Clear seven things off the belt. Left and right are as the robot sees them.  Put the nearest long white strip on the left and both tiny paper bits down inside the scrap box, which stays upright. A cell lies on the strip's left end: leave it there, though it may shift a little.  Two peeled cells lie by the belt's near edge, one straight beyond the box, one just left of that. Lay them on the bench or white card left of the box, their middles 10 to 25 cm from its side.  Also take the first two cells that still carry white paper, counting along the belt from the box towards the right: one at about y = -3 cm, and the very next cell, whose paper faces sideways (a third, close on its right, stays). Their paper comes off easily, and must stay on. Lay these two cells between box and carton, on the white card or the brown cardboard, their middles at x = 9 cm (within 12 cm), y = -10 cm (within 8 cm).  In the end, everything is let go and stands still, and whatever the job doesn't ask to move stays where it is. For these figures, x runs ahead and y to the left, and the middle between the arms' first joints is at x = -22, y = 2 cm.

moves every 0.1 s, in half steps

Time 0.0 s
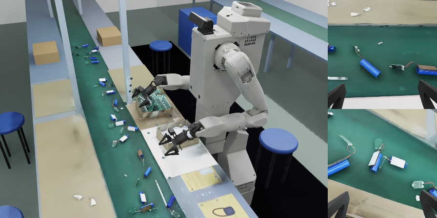C535 R448794695424560474445462574089e586790747 L493801580414540469466498594089e639785639

R496504505508494496500 L494502504498508495500
R489508507513488494500 L485504512495516490500
R481512517522480493494e441498558 L476504513491526484500
R473512522526478492494e427496561 L469500515487532483500
R473516522527478488492 L468500514485534482493
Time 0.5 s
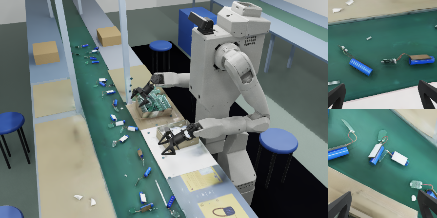C535 R446797699432569474433457561082e577789757 L489803583415550483484506599088e639786625

R473514522529476489500 L469502510486532480493
R473514522531474490493 L468504512486532480493
R471516528534474489500e419482554 L468502512486532480500
R470518532534472487494e423484539 L469504510486532480495
R469514523529476489500 L469504508485532482500
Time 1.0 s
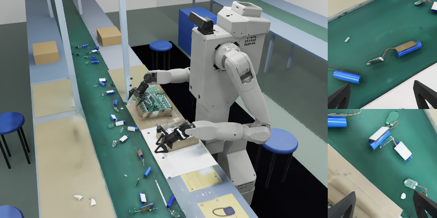C535 R441801704446581480418454535072e558785772 L483805588423564501514515598077e631786599

R472512524527476490493 L470502506485532482500
R473514529529476491495e436478532 L471502505486532480500
R470514532529478491493e442484515 L469502504486530480494
R474514520527478490500 L466500501485530482494
R479516518528476487493 L468498501485530482494
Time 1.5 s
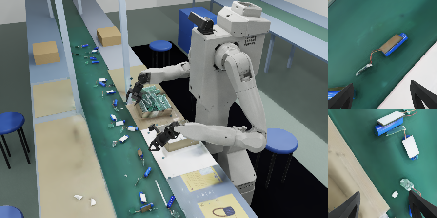C535 R437806708458590489409459506060e543780779 L477808593438577515544518588069e618780574

R469510534529478489500e439476517 L468500501485532482500
R462506535529478491494e442480507 L466498499483532481500
R471512524527478490500 L464500500483532481500e408452419
R480518521528476487493 L463500502484534479494e401450425
R470512532529478489495 L463502504483538477494e392448432
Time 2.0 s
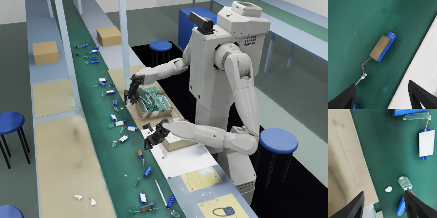C535 R432811713469595504407470478049e529774783 L472810597455587521566516573062e601772558

R465510534529480491493 L461502503481540474494e384446438
R467510533529480491500e435456522 L458504504481542474500e377444446
R472516531527478488493e438454520 L456506506480546472495e368444453
R470512538529478489500 L453510507479550469500e362444464
R460508541528480493494 L451512506479550469500e360448476
